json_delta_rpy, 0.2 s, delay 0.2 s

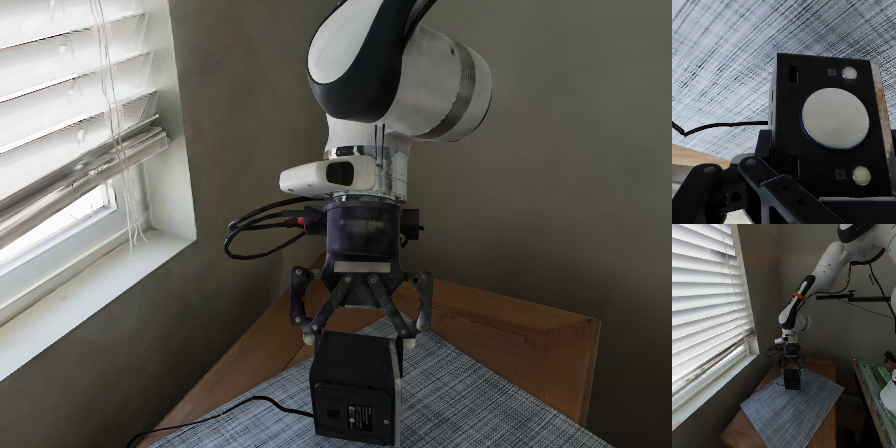R 401 -110 96, -17 57 -81, -97 -26 3, 75. Camera 255 336 513, 31 -82 -48, -94 -35 0

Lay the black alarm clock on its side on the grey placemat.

{"arm": {"position": {"x": -2.5, "y": 4.8, "z": -1.7}, "rotation": {"roll": 1.6, "pitch": 0.0, "yaw": 0.3}, "grip": 0.40}}
